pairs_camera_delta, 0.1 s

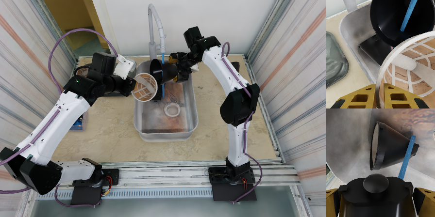R 48 -179 827, -55 23 80, 24 97 -11, 76. L -128 -107 707, 41 -18 89, 85 43 -30, 2. Camera 849, -1 -49 -87

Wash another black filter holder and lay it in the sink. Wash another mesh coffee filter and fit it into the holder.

R: position x=+1 y=+2 z=-2 rotation rx=-0.1 ry=-0.2 rz=-0.1 grip=-41 | L: position x=-3 y=+0 z=+1 rotation rx=-0.7 ry=-0.5 rz=+0.0 grip=-2
